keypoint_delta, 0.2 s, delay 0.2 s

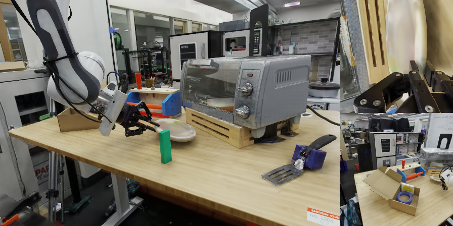R -72 255 699, 81 54 24, -52 84 -14, 13. Camera 296, -2 29 96, 100 7 0

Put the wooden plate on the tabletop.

R500510498494509498508487502
